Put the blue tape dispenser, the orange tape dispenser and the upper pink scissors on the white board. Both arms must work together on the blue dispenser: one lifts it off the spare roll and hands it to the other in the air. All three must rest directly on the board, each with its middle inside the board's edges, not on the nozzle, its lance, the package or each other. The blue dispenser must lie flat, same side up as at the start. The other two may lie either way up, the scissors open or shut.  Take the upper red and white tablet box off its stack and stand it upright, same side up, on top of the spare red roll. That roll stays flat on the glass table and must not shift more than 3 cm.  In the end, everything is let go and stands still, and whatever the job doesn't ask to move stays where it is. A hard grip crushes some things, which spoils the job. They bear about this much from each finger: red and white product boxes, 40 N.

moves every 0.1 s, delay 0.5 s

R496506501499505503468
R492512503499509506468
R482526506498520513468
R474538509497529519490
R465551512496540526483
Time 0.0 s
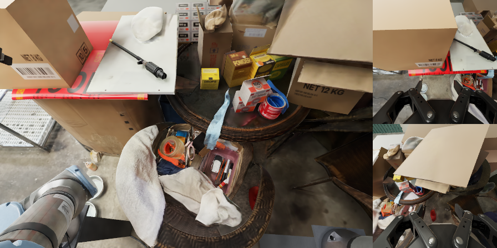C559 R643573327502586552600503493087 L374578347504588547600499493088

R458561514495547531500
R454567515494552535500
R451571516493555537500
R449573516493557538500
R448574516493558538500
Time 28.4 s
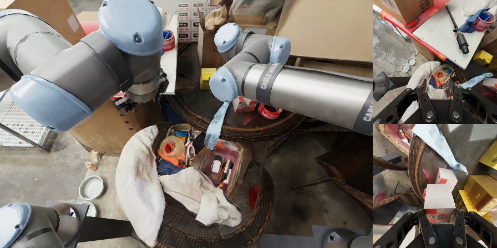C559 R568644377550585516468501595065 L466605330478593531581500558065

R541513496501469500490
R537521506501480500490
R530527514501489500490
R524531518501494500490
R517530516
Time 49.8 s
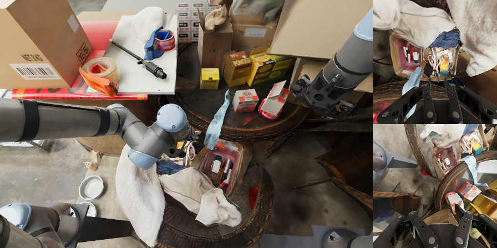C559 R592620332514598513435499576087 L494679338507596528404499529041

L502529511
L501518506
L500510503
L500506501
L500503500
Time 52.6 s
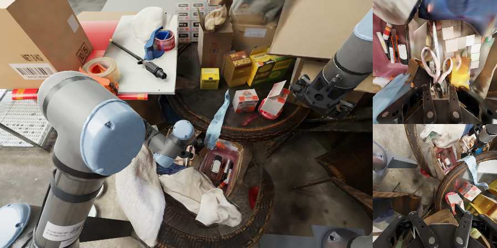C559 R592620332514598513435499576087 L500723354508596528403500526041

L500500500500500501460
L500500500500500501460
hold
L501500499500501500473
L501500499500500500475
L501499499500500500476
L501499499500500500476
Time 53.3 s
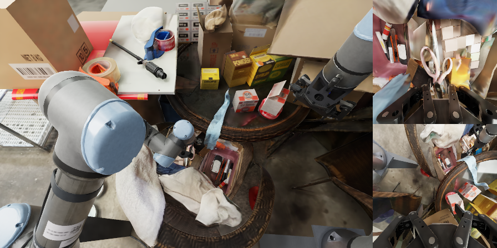C559 R592620332514598513435499576087 L499723354507596528403500526034

hold
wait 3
L500490497
L499482494
L499474487500498499490
L498470481500496499490
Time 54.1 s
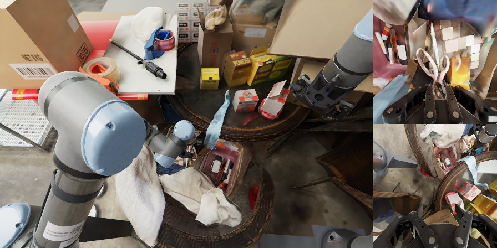C559 R592620332514598513435499576087 L499723354507596528403499526025

L497470472498485499490
L496471464496474498490
L495473455494463498490
L494474449493455498490
L494466447493455498490
L495458446493457498490
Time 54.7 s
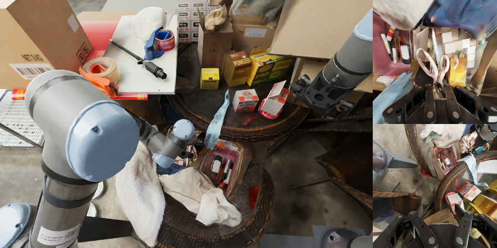C559 R592620332514598513435499576087 L499717351507596528403500524025

L496440452495469498490
L498424457497480499490
L498410466498489500490
L498401473499495500490
L496396481
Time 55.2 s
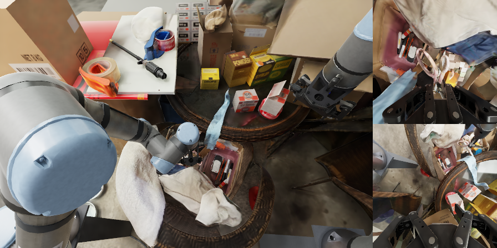C559 R592620332514598513435499576087 L498708338500597523401503488025

L494393489
L492392494
L491391497
L490391498
L490390500
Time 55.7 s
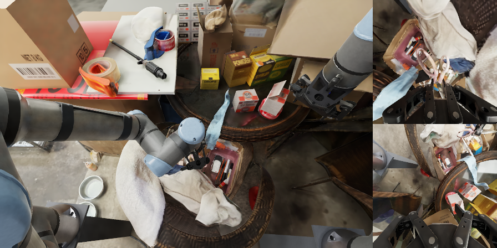C559 R592620332514598513435499576087 L498686326496598519406503467025

L490390500
L489390501
L482395510
L475399519
L461418538
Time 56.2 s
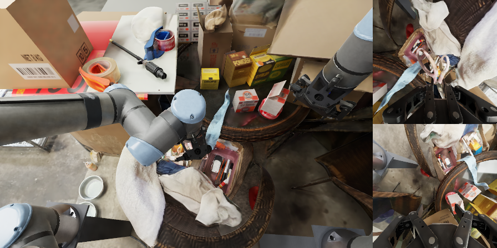C559 R592620332514598513435499576087 L496653324496598519406503466025

L450436553
L441455566
L436469575
L433477580
L431481582
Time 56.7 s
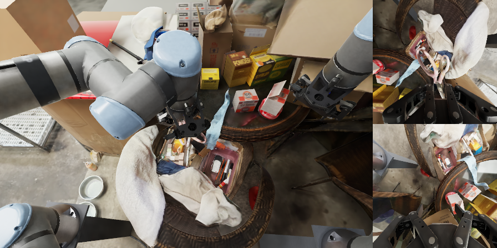C559 R592620332514598513435499576087 L492621326496598519406503466025

L434486579
L436489576
L445501566
L452511557
L462524546
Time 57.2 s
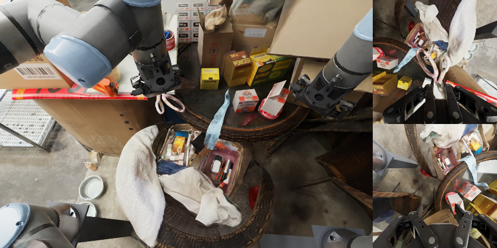C559 R592620332514598513435499576087 L475607346496598519406503466025

L469534537
L475541529
L480545524
L484540518
L488535514
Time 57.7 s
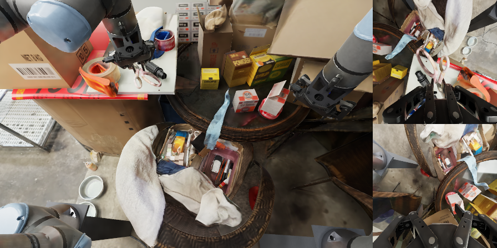C559 R592620332514598513435499576087 L457605367496598520406503466025

L492525509
L495516506
L497510503
L498506502
L499504501
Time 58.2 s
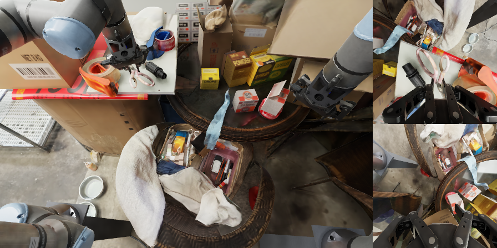C559 R592620332514598513435499576087 L450616376496598520406503466025

L499503501
L500502501
hold
hold
hold
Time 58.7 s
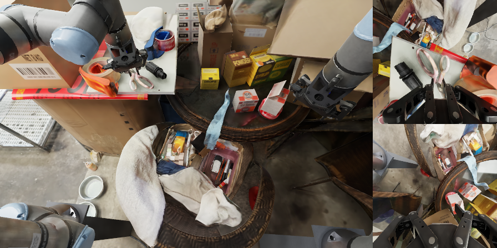C559 R592620332514598513435499576087 L448620377496598520406503466025

hold
hold
hold
L500500500
L500502499
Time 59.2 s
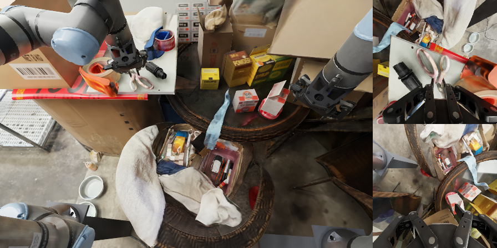C559 R592620332514598513435499576087 L448621378496598519406503466025

L500503499
L500504499
L500505499
L500505499
L500504499
L500504500
L500505500
L500505500
L500505499
L500504499
L500504499
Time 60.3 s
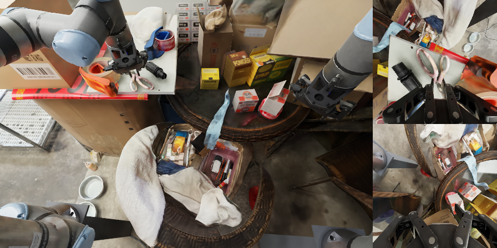C559 R592620332514598513435499576087 L448622378496598520406503466025

L500500500
hold
hold
hold
hold
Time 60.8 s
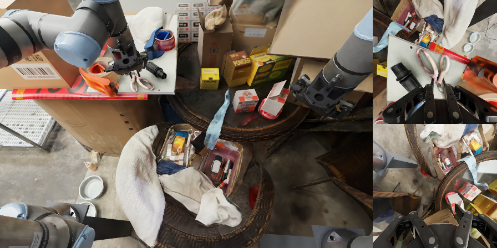C559 R592620332514598513435499576087 L448623378496598520406503466025

hold
L500500500500500500518
L500500500500500500518
L500500500500500500518
L500500500500500500518
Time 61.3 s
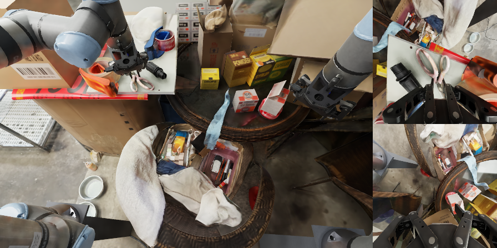C559 R592620332514598513435499576087 L448623378496598519406503466025

L500500500500500500513
hold
L500490498
L501480496
L501459489
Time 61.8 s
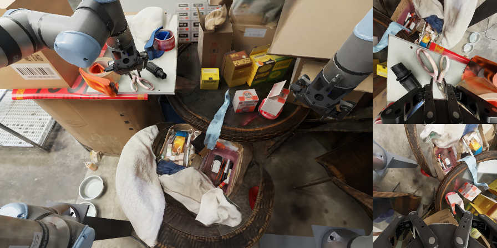C559 R592620332514598513435499576087 L448623378496598519406503466036

L502441483
L498437463
L495437445
L490449427
L487460414
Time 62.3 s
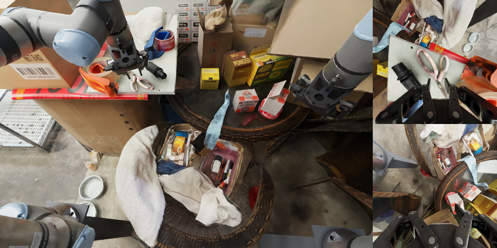C559 R592620332514598513435499576087 L448621377496598519406503466043

L479471407
L472477404
L457482410
L445485416
L430489431
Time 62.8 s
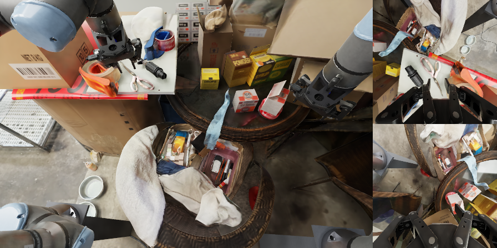C559 R592620332514598513435499576087 L448604365496598519406503466043

L419492443
L416495456
L416497465
L426499473
L435500478
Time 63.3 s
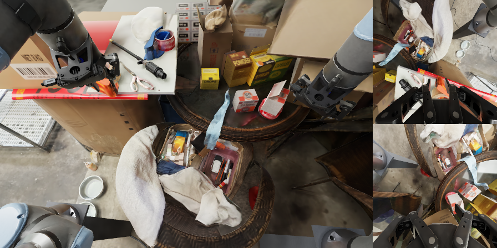C559 R592620332514598513435499576087 L437596338496598519406503466043

L450500484
L462500488
L475500492
L485500495
L492500497
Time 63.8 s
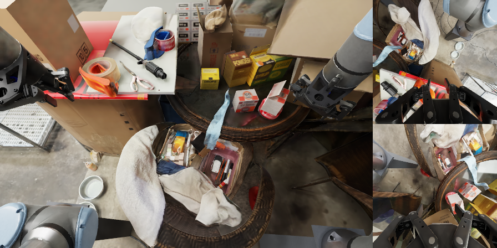C559 R592620332514598513435499576087 L413594325496598519406503466043

L496501498
L499501499
hold
hold
hold
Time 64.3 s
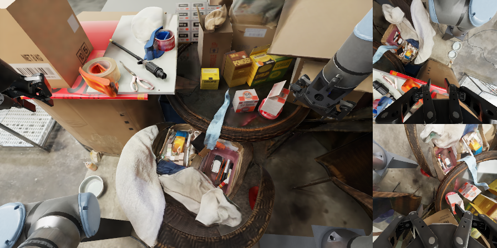C559 R592620332514598513435499576087 L402594322496598519406503466043

hold
hold
hold
hold
hold
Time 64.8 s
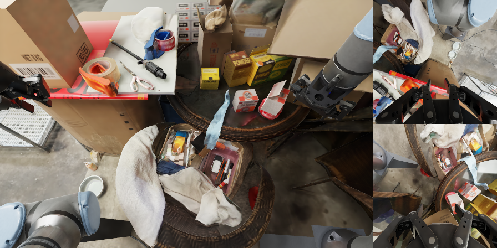C559 R592620332514598513435499576087 L401594322496598519406503466043

hold
hold
hold
hold
hold
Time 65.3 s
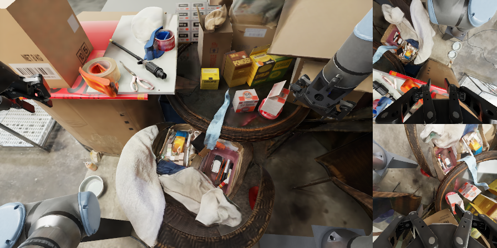C559 R592620332514598513435499576087 L402594322496598519406503466043

hold
hold
hold
hold
hold
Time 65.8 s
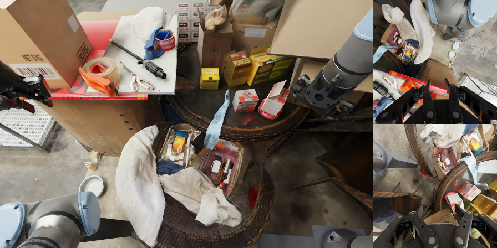C559 R592620332514598513435499576087 L402594322496598519406503466043

done
